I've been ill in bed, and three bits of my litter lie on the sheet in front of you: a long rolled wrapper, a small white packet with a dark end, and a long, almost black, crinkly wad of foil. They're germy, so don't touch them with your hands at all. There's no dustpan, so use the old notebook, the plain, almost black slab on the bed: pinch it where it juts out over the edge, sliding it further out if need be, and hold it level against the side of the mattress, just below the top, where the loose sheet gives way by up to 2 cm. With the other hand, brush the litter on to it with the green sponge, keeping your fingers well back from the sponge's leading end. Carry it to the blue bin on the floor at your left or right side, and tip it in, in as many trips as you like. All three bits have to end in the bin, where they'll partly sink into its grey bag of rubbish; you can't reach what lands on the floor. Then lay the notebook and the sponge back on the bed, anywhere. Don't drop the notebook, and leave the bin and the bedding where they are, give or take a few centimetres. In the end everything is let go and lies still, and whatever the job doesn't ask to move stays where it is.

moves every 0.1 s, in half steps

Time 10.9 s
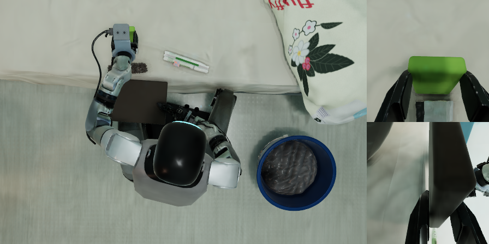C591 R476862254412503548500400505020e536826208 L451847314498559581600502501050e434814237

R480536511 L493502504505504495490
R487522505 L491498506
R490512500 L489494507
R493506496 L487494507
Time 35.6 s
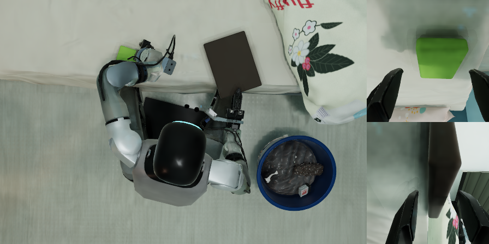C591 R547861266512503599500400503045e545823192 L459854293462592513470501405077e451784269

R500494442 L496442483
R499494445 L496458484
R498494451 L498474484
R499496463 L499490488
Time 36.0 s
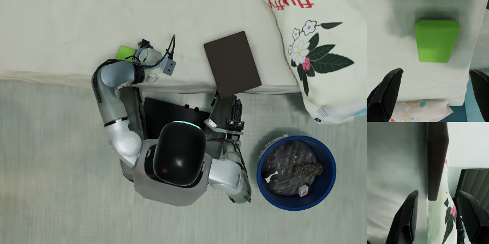C591 R547860257512502599501400502045e545820186 L459846291462592512470500405077e449778269

R498498474 L498498490
R497498486 L499502494
R498500492 L499502494
R497500495 L499502494
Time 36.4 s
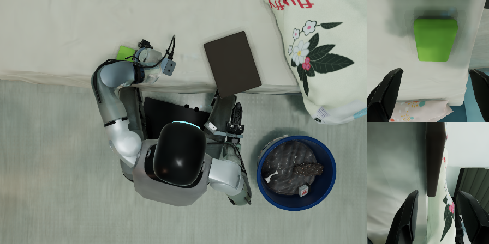C591 R547860255512501599501400501045e545820185 L459846291462592512470500405077e449778269

R497500495 L499502494
R497500495 L499500496
R497500495
hold
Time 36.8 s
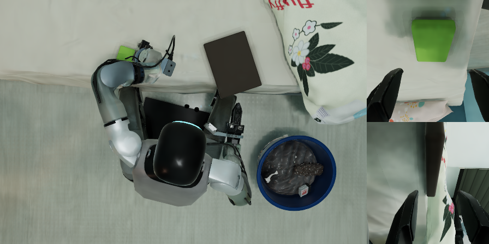C591 R547860255512501599500400501045e545820185 L459846290462592511470499405077e449778269

hold
hold
hold
hold
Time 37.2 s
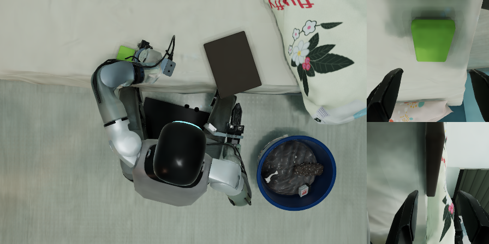C591 R547860254512502599500400502045e545819185 L459846290462592511470499404077e449778269

hold
hold
hold
hold
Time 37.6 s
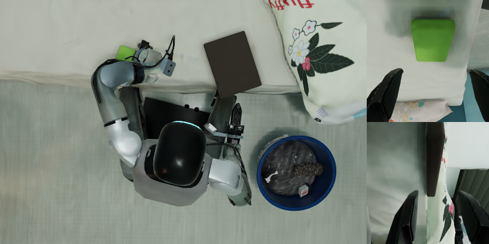C591 R547860254512502599500400502045e545819185 L459846290462592511470499404077e449778269

hold
hold
hold
hold
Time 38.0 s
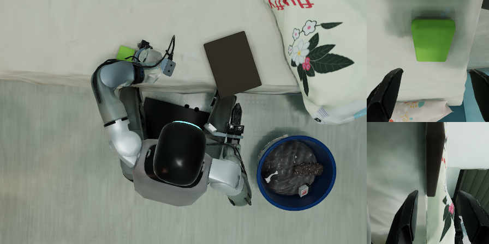C591 R547860254512502599500400502045e545819185 L459846290462592511470499404077e449778269

done
